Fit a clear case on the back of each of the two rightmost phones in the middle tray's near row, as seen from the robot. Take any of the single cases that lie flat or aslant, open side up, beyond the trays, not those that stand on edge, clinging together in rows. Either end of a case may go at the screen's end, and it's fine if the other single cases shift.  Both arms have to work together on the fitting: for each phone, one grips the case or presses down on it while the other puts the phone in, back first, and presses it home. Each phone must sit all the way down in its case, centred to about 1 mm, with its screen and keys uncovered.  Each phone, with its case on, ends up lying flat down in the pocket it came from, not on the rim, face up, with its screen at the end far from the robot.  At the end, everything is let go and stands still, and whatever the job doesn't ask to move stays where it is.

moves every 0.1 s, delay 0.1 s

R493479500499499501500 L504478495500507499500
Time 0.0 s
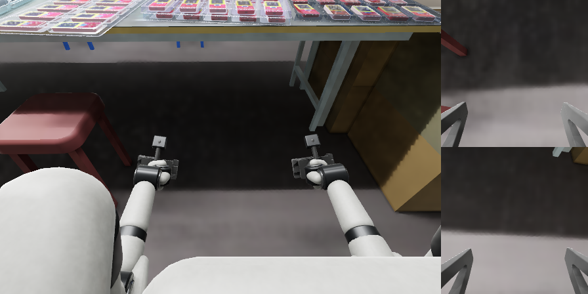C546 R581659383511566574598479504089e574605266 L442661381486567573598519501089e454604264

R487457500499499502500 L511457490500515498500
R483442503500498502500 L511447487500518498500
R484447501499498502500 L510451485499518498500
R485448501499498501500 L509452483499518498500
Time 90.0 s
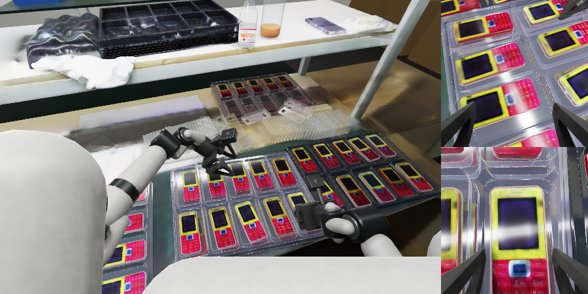C546 R565657333489583555598500519064e583606229 L512640363576564490486500401073e443588283

R498465517
R500474514
R501477513
R502487507
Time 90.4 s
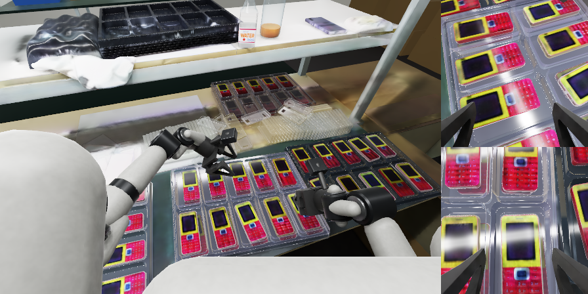C546 R563646338488582556598501519064e582608234 L512640363576564490486500401073e443588283

R503493504
R502497501
R502497501
R503497501
R502497501
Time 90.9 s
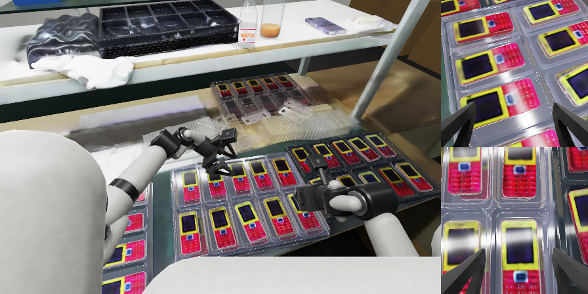C546 R563644339489582556598501519064e582608235 L512640363576564490486500401073e443588283

R501497501
R501497500
R500498500
hold
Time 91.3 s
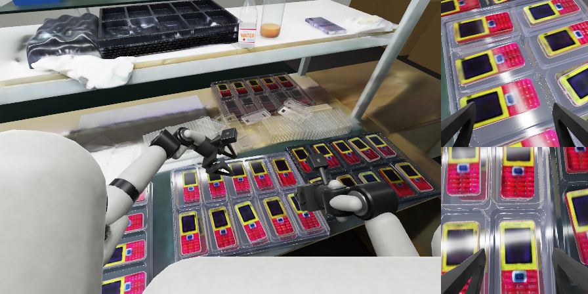C546 R564644339489582557598500518064e582608235 L512640363576564490486500401073e443588283

hold
hold
hold
hold
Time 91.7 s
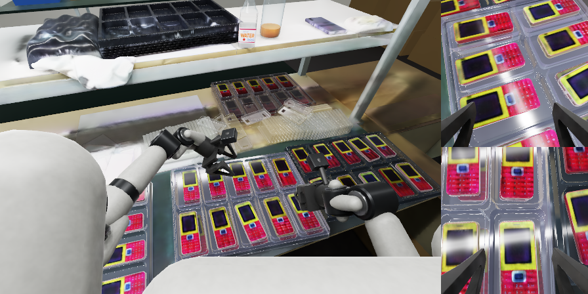C546 R564644340490582557598500518064e582608235 L512640363576564490486500401073e443588283

hold
hold
hold
hold
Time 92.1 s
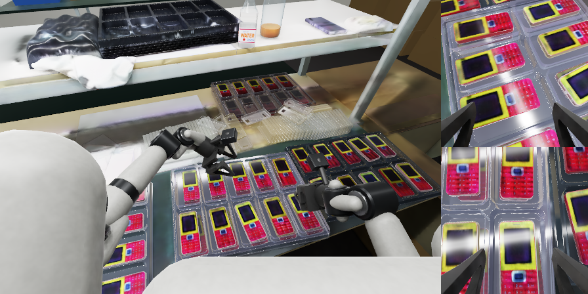C546 R564644340490582557598500518064e582608235 L512640363576564490486500401073e443588283

hold
hold
hold
hold
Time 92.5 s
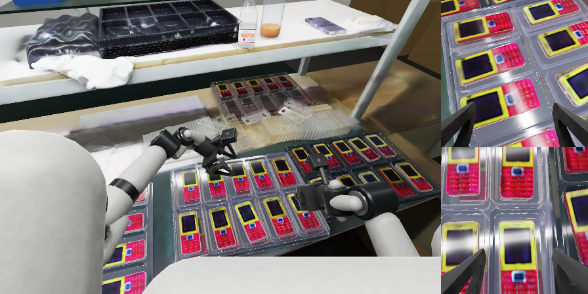C546 R564644340490582557598500518064e582608235 L512640363576564490486500401073e443588283

done
